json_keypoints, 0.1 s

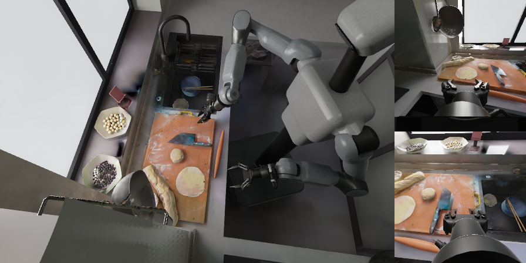R 499 -239 310, 48 -12 -87, -28 -96 -2, 49. L 434 161 348, 87 -16 -47, -18 -98 1, 89. Camera 660 370 1468, -10 -41 -90, -97 24 0
{"right": {"points": [441.4, -224.6, 414.2, 509.3, -206.0, 311.1, 489.7, -272.5, 309.5]}, "left": {"points": [329.8, 180.3, 404.6, 424.0, 107.0, 348.5, 443.5, 214.7, 347.3]}}

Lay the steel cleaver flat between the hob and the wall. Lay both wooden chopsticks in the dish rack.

{"right": {"points": [425.2, -300.5, 413.8, 492.6, -280.5, 310.5, 472.2, -347.4, 307.9]}, "left": {"points": [350.9, 141.2, 412.9, 434.6, 66.3, 343.7, 459.6, 172.8, 345.2]}}
